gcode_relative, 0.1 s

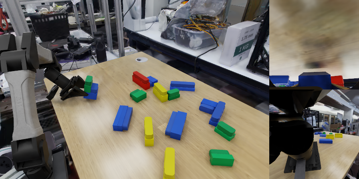R 230 342 51, 59 -22 -78, 37 93 1, 60. Camera 161 -406 514, 34 76 -55, 90 -43 -5

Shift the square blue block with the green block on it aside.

G91 G1 X-0.3 Y-0.3 Z-1.9 A0.0 B0.0 C0.0 S18.4
